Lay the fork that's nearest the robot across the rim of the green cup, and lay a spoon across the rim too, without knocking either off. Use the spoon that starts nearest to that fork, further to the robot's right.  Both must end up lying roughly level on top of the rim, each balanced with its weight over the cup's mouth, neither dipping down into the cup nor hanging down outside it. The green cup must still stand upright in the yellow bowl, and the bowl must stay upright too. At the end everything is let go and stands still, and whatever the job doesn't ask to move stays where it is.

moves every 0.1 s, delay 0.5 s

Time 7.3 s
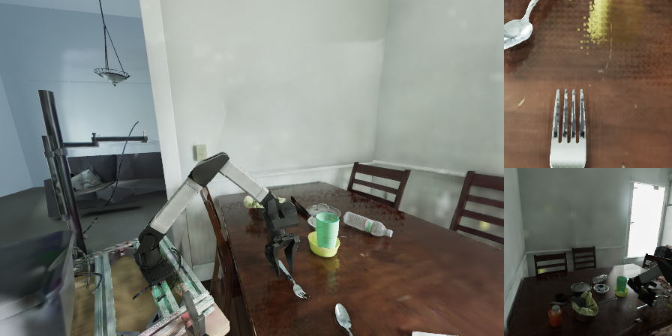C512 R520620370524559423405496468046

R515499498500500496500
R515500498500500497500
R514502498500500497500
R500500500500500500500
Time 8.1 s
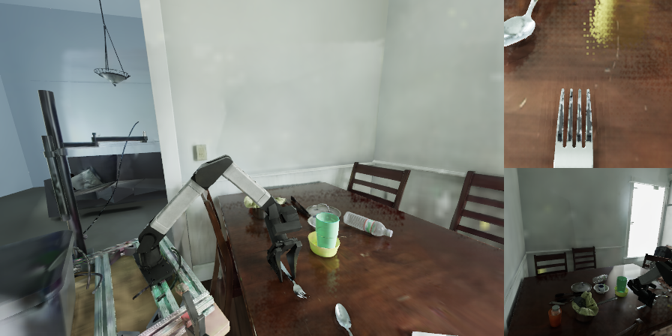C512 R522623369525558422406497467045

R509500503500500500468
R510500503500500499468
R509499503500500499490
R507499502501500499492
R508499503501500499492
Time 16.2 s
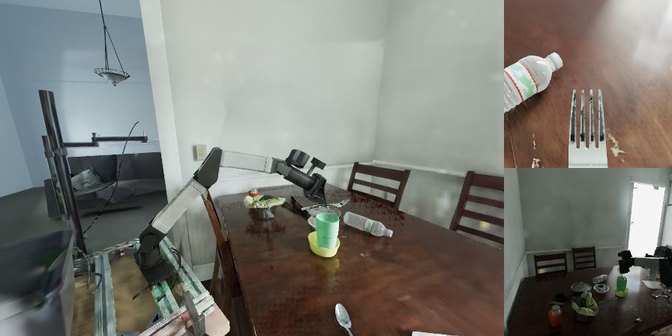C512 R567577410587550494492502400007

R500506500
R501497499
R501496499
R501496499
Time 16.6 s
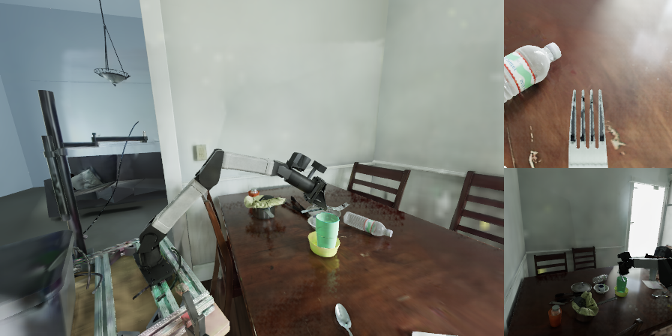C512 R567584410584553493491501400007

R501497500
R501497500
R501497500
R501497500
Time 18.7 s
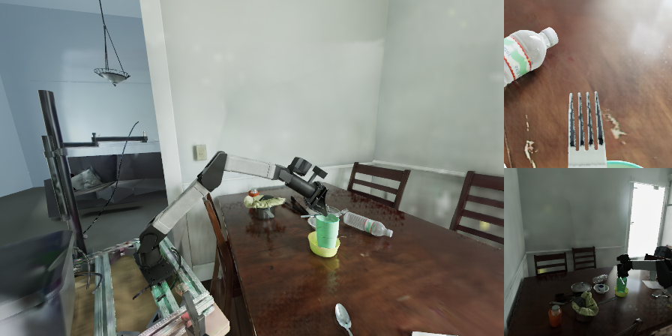C512 R568586410584554492491500400025

hold
hold
hold
hold
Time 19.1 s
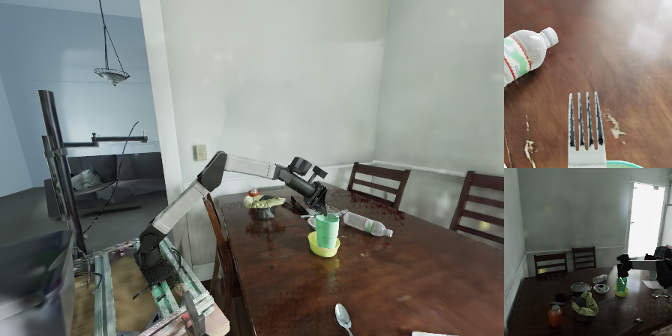C512 R567586410584554492491500400024

R500482500501500497500
R500463500502500493500
R499449499503500491500
R498436499503500489500
R489440483504508489500
R480452466505516491500
R473473453505523494510
R471493443505527497510
R471510437505529499505
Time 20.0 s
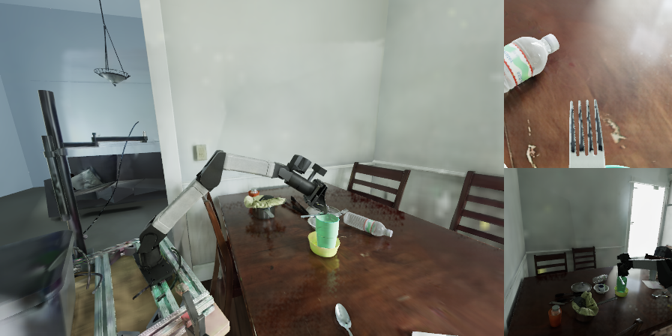C512 R567580410586551493491501400024

R470516435505530499500
R470516438505530498500
R471514441506529496500
R472514443506529495500
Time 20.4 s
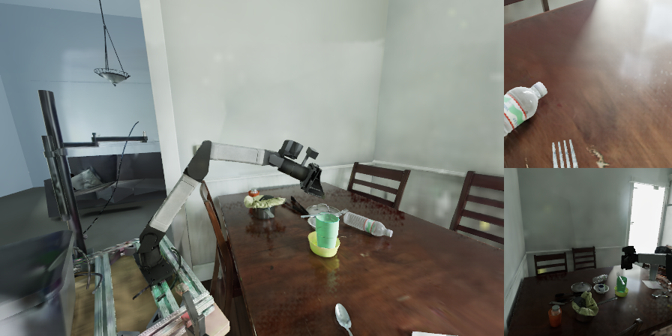C512 R561565402588543481476508403035

R472517443506529495500
R473522444505529495500
R474526445505529495500
R476530447505529495500
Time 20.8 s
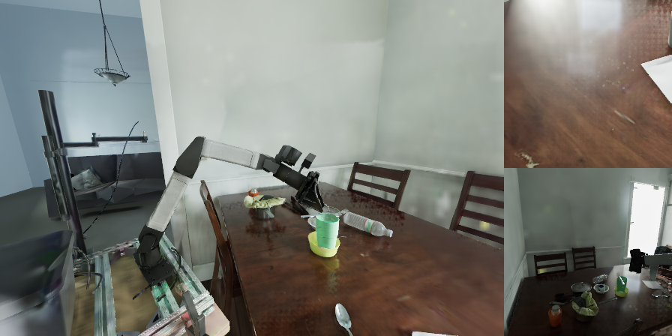C512 R554571383579544458449511415034

R478534449506529495500
R480543451506529497500
R482556452506529499500
R488565455506528500500
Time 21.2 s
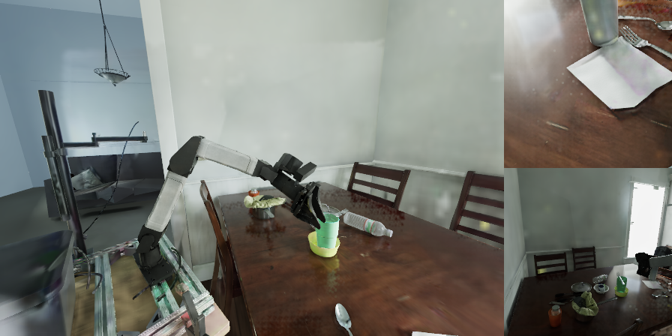C512 R547577367566544439427517433034

R495561457505528498500
R503551459505528495500
R509545460504529492500
R512540465503526491500
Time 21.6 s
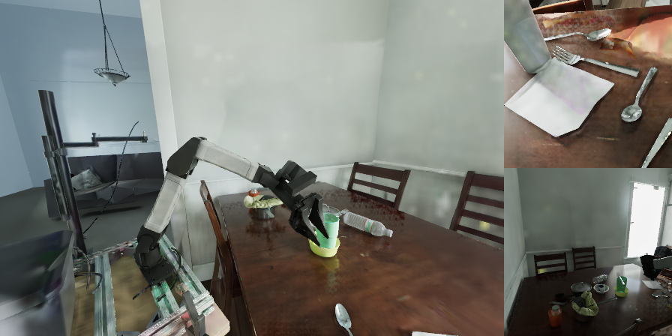C512 R542583352549544425413524458034

R512538470503523491500
R509531478502518493500
R508526482502514493500
R505520487501510495500
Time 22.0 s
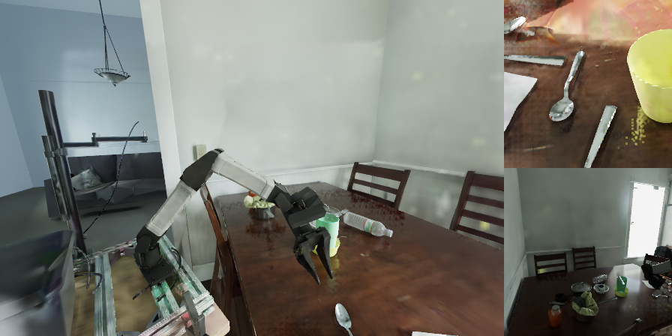C512 R541601339525550417404522484034

R502517489500507497500
R499516492500505499500
R496517493500503501500
R495517494500503502500
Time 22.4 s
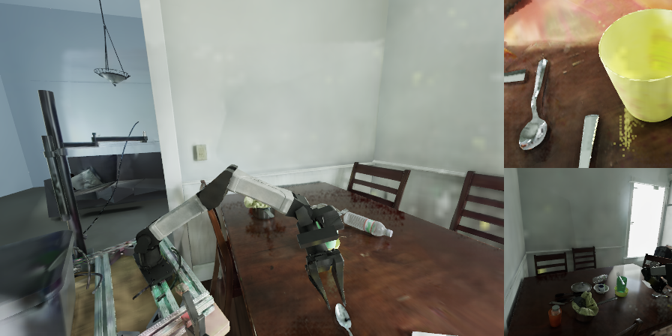C512 R545609332511551414404527504034

R494518494500502503500
R495518494500502503500
R495518494501502503500
R495516495
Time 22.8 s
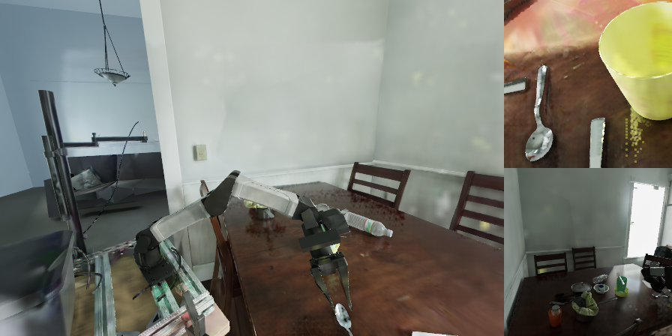C512 R546609331510550414406532508034

R496509497
R499502499
hold
hold
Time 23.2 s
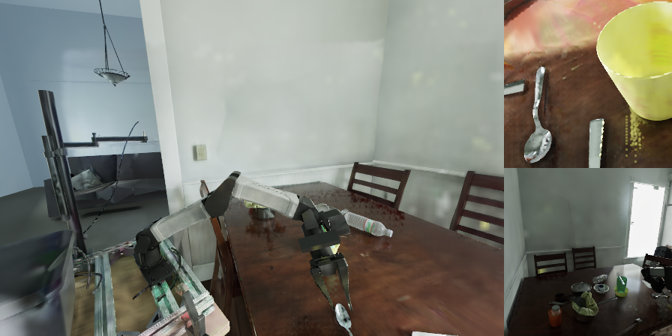C512 R546611330508550414405531509034

hold
R501499502
R501499501
R501499502
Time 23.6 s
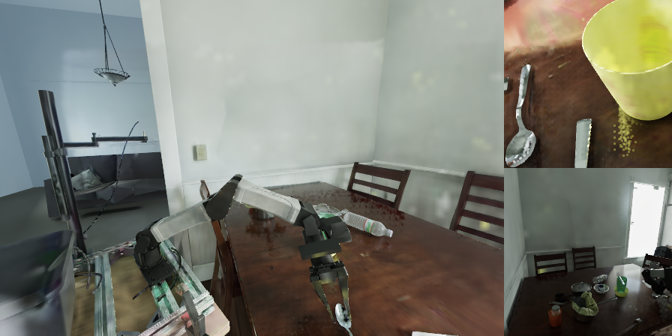C512 R545613329506551414405529511034

hold
R501499501
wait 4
R502501496
R503504491
R504507487
R503511483
R499513487
R499516489500499504500
R500515492500499503500
R502515493
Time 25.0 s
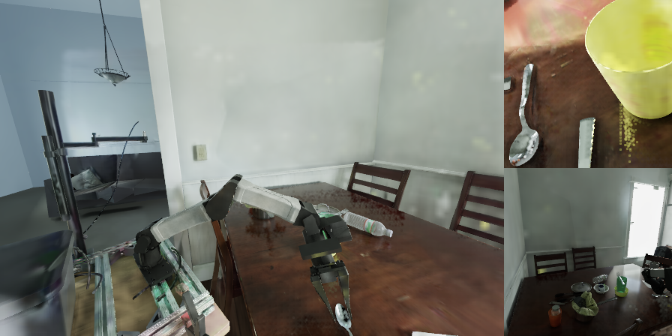C512 R546612328508551414406532511034

R500512494
R500512493
R500513494
R501514494
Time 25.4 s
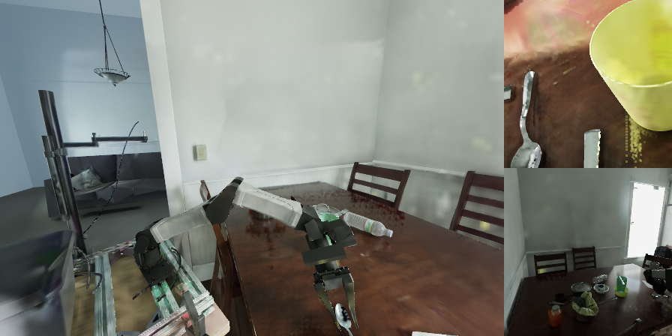C512 R547615325507551414406532511034

R500515494
R499513495
R498509495
R499507495
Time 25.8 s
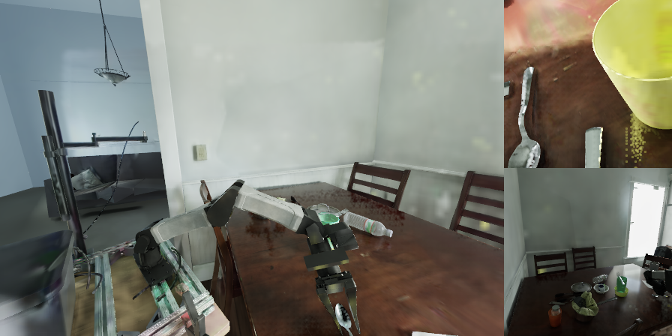C512 R548616324507551414406532511034

R499506495
R498506496
R498505498
R499503500
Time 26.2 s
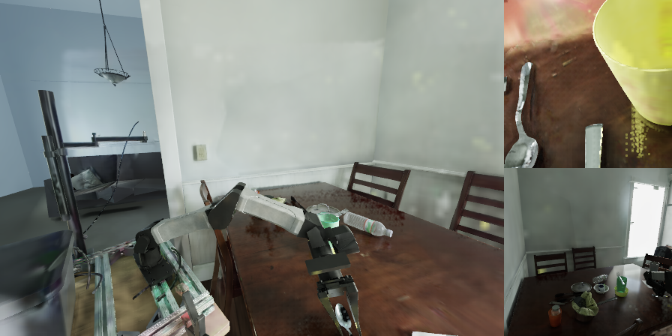C512 R548619324507551414406531511034

hold
hold
hold
hold
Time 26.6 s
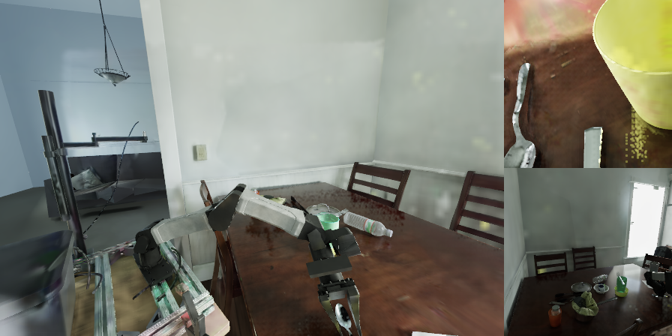C512 R548620322507551414405530511034

R501501500500500500479
R501503501500500500479
R501502501500500500479
R500502501500500500492
R500501501500500500494
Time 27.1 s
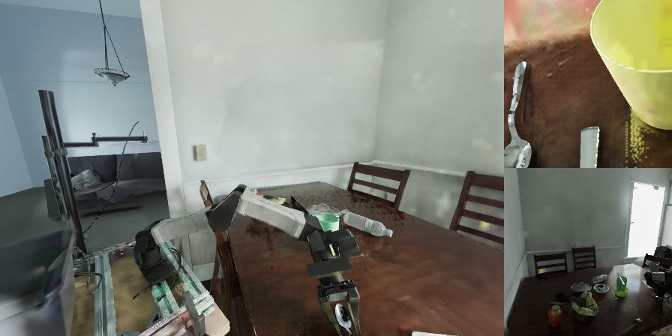C512 R548620322506551414405530511034

R499502501500500500494
R499502501500500500494
R503483511500498499494
R506464522499496499494
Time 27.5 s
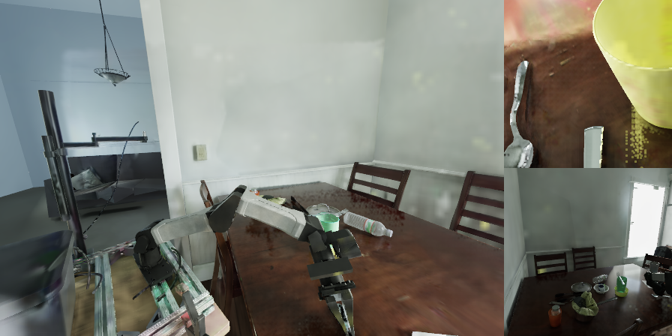C512 R548621322507551414405530511006

R502460529500488500494
R503455537501481499494
R500447540501476501494
R499443538501474502494
R498447537501473503494
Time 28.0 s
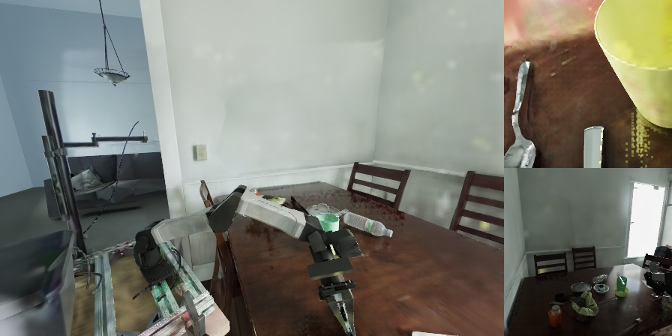C512 R547621323506551414405528510006

R496453539501472504494
R495459541501472504494
R496461543501471504494
R496461545501471503494
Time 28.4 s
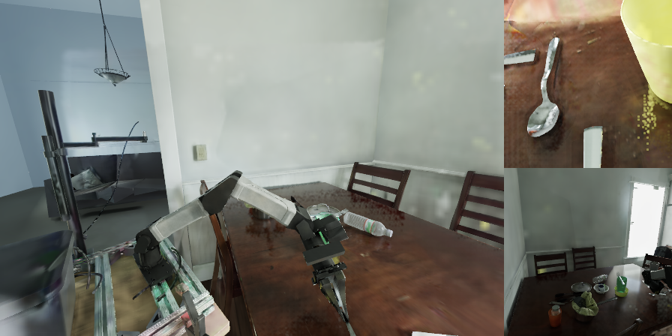C512 R549612334524552418405531492006

R497459545501471502494
R497459546501471501494
R497459546501471500494
R496460548501471500494
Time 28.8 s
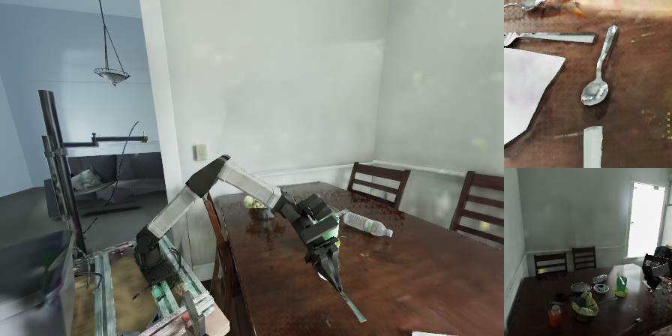C512 R549603345543554428410529468006

R495461549501471500494
R495461550502471499494
R495462551502471499494
R495463551502471499494
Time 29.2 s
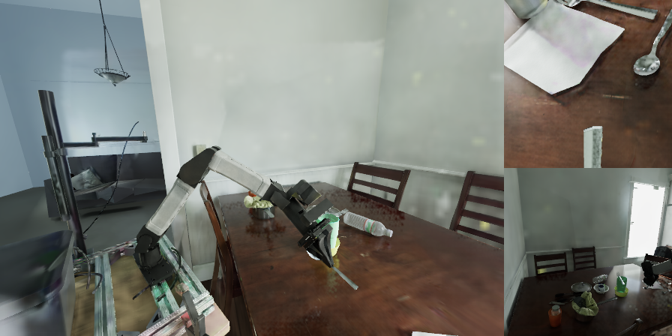C512 R550596357560556443421527445006

R495464551501470499494
R500463552502470499494
R505459552502470497494
R512456547502474494494
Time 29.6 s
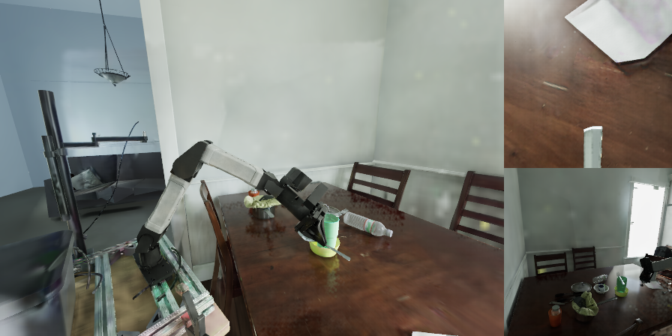C512 R550588371572558462439528426006

R514463541502477495494
R510478532501482498494
R508490524501485499494
R503499517500490501494
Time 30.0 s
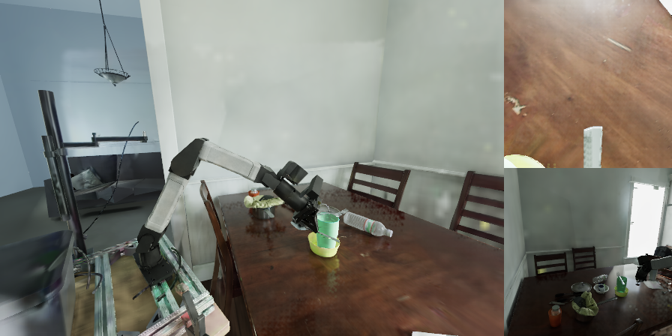C512 R550585386576563485460527412006

R501499514500493501494
R501494510500495500494
R501491509501496498494
R500491507501497498494
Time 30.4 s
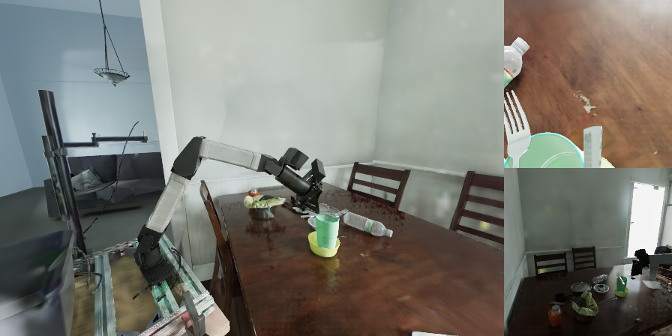C512 R554576395581559501479530407006

R500492506
R500492506
R500492505
R500492505
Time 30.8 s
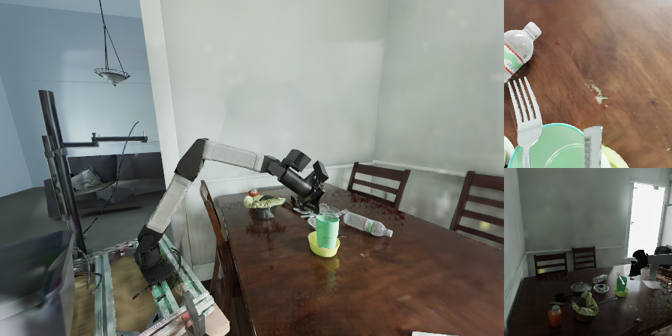C512 R555577397579561505482530406006

R500492504
R500492502
R500493501
R501493500
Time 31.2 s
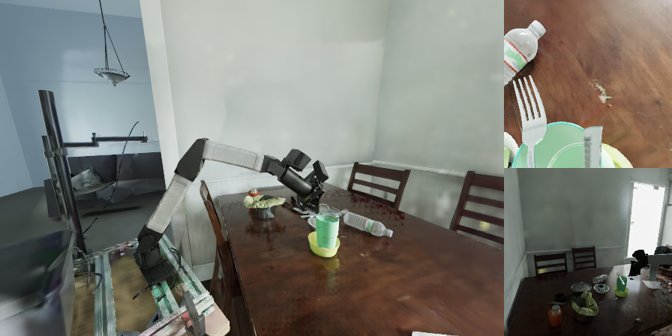C512 R555577397579561506483530406006

R501493500
R500493500
R500493500
R500494499
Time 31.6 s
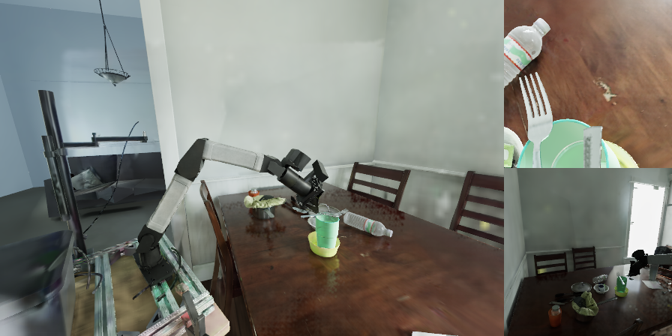C512 R555577398580560507485531406006

R500494500
R500494500
R500495500
R500495500
R500495500
R500496499
R500496499
R499498500
R500500500
R500502500
R500503500
R500502500
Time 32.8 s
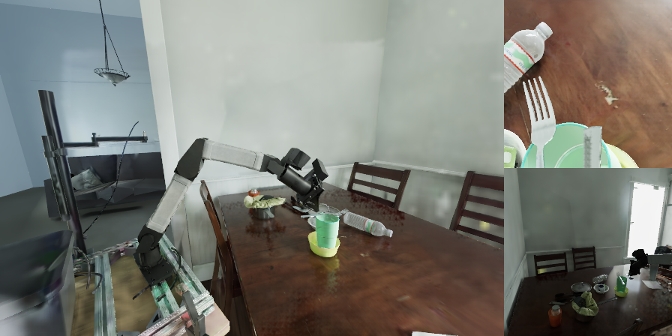C512 R555576398580559507485531406006

R511503502500500499494
R523504505500500498494
R533509508500499497494
R535528509499499501494
R532546508499499505494
R528550507499499506494
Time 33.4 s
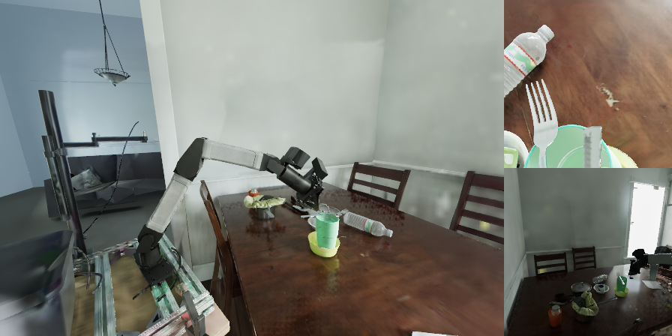C512 R555574399581558507485531406006

R522544505499499506494
R512541502498499507494
R504541501498499507494
R500544500498500508494
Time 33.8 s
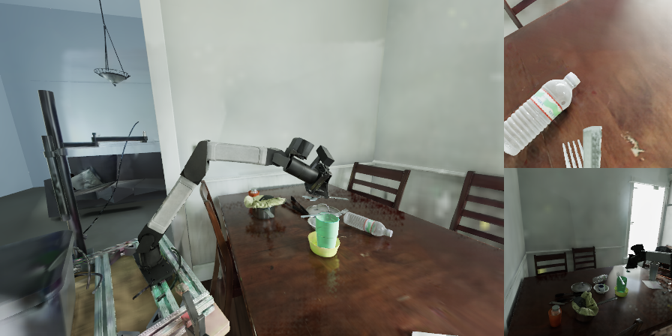C512 R567566402587548508490534406006

R500545500499500509494
R499547500499500509494
R498550500499500510494
R497550500498500510494
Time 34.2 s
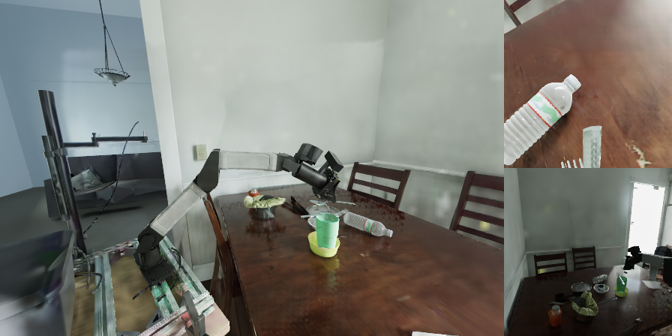C512 R572570402587549509490534406006

R496552500498500511494
R495554499498500511494
R495554499499500511494
R495553499499500511494
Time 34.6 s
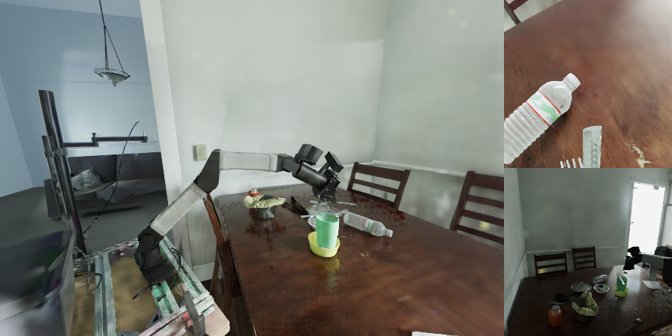C512 R572570403586549509490533406006

R495553499498500511494
R496553498498500511494
R496553498498500511494
R496553499498500511494
R495547499499500510494
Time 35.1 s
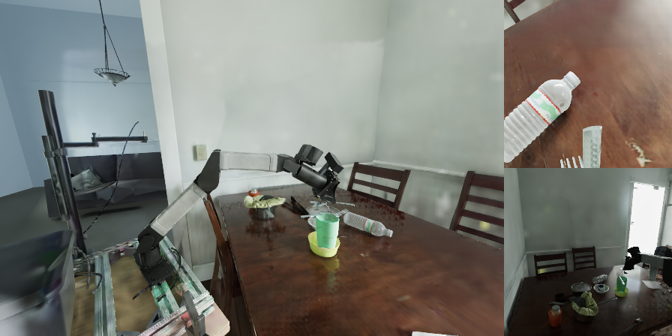C512 R572571403586550509490533406006

R495532499499500507494
R497513499
R500497499
R501493499
R501494500
R501494499
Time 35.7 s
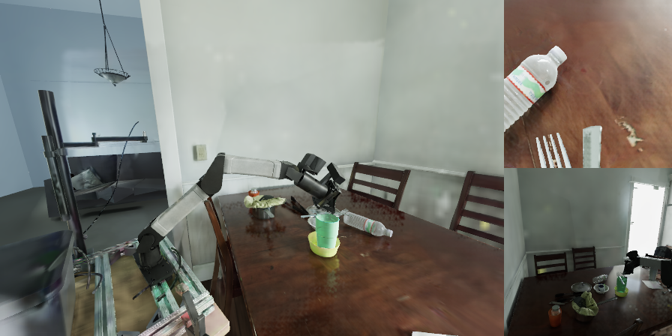C512 R571585403581558508487531406006

R501494499
R501494500
R501494500
R501494500
R501494499
R501494499
R501494500
R500495500
R501495500
R500495499
R500495500
R500495500
R500495500500500499521
R500496500500500499521
R500496500500500499518
R499497500
R499498500
hold
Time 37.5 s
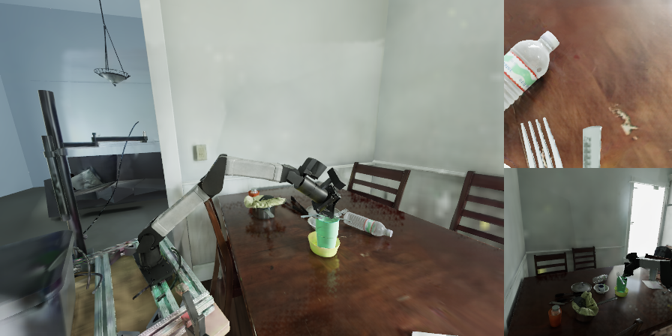C512 R571586403581559508487531406008

R499483497501500498500
R499465494501501494500
R499452492501501492500
R498445490501502491500
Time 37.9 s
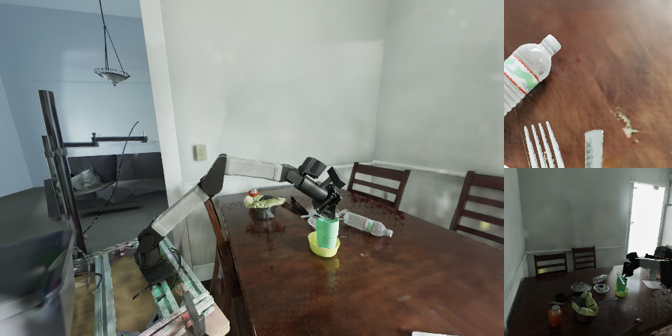C512 R571584403581558508488531406027

R484454492501501497500
R469465494500500503500
R467481496499500506500
R474493498500500505500
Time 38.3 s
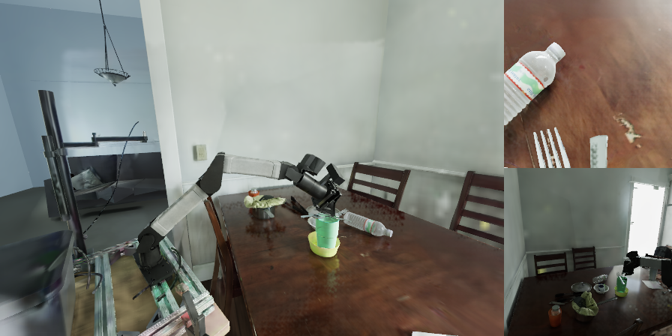C512 R571577403584554508489532406027

R481504500500500505500
R484513501499500506500
R487513501499500506500
R489509500500500505500
